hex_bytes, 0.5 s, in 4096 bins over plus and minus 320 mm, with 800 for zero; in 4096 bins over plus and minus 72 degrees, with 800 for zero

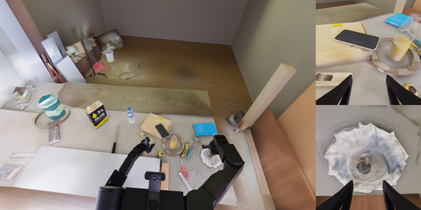R 494 1193 582, 3 100 0, 7 0 100, 45. L -32 1145 642, 63 39 67, 74 -4 -67, 53. Camera 1281, 1 72 69, 100 -2 0

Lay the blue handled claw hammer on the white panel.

92091C7A77CB78753489B7065096589A56386EC75B
